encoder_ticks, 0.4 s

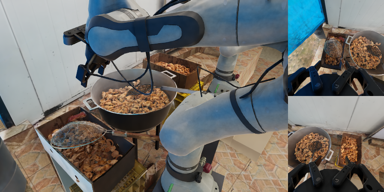R joints -3 -63 -7 -160 -3 126 -9, 350 -453 1095, 48 -1 -88, 2 -100 2, 88. L joints -6 -53 7 -156 4 126 -4, 381 408 1085, 41 -6 -91, 1 -100 7, 88. Camera -87 839 1424, 41 -72 -56, -87 -50 0
2015,1330,1966,223,2012,3478,1945,88,1984,1442,2131,279,2091,3486,2007,88

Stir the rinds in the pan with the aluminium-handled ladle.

2015,1330,1966,223,2012,3478,1945,88,1776,1674,2157,418,2153,3496,1787,88
